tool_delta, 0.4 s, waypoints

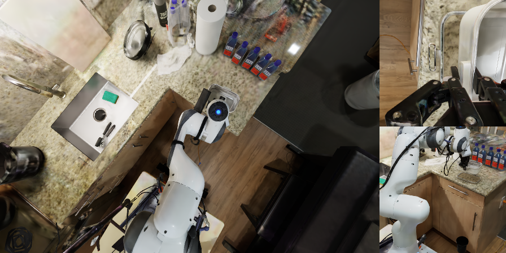R 146 814 191, 15 95 27, 45 -31 84, 19. Camera 1082, -1 99 10, 100 1 0

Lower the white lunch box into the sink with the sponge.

R630474496500509473482
